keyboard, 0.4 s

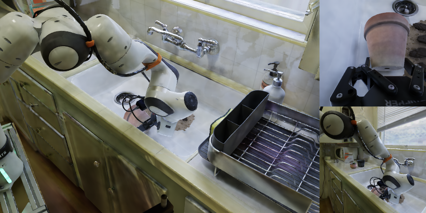R -65 870 943, -50 74 45, 68 1 73, 76. Camera 918, 0 63 78, 100 0 0

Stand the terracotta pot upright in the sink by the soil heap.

> d3 f4 s3 x40
